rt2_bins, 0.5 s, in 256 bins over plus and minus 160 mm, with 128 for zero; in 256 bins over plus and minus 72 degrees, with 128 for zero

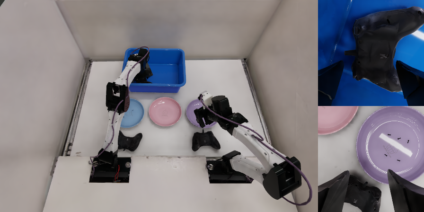R 239 -171 123, 57 40 -72, 57 -82 -1, 64. L 532 193 57, 43 22 -88, 43 -90 -2, 94. Camera -175 39 967, 49 2 -87, 3 -100 -1

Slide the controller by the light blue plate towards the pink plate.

0 128 128 128 128 128 128 81 132 127 141 127 127 128 3
